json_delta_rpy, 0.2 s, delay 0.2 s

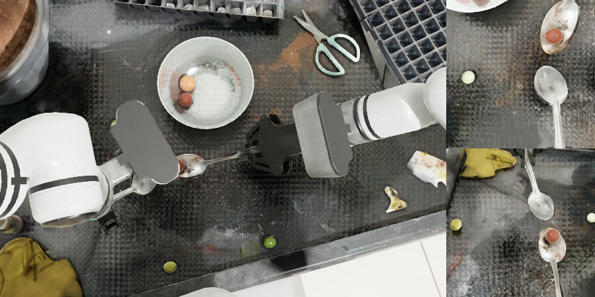R 284 -123 71, 10 68 -72, 99 -1 13, 10. L 256 99 100, 6 9 -99, -96 -28 -8, 13. Camera 144 -33 873, 19 -7 -98, -25 -97 2

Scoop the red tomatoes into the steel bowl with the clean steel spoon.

{"right": {"position": {"x": 9.0, "y": -10.0, "z": 5.6}, "rotation": {"roll": -0.5, "pitch": 0.1, "yaw": -3.2}, "grip": 0.00}, "left": {"position": {"x": -0.8, "y": -5.8, "z": -1.6}, "rotation": {"roll": -1.1, "pitch": 0.1, "yaw": 0.5}, "grip": 0.00}}
